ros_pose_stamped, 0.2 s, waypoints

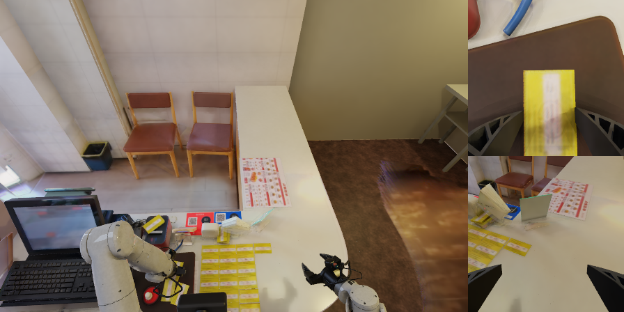R 264 -418 232, 77 30 -56, 37 -93 2, 89. L 317 197 15, 24 -5 -97, -20 -98 1, 63. Camera -72 -67 1217, 70 -3 -72, -3 -100 1
right_pose: {position: {x: 0.2644, y: -0.4181, z: 0.2323}, orientation: {x: -0.867, y: -0.172, z: -0.459, w: 0.082}}
right_gripper: {position: 0.0893}
left_pose: {position: {x: 0.3173, y: 0.1967, z: 0.0148}, orientation: {x: 0.988, y: -0.097, z: 0.121, w: 0.015}}
left_gripper: {position: 0.0635}

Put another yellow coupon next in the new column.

right_gripper: {position: 0.0891}
left_pose: {position: {x: 0.3173, y: 0.1967, z: 0.0139}, orientation: {x: 0.987, y: -0.101, z: 0.121, w: 0.015}}
left_gripper: {position: 0.0463}
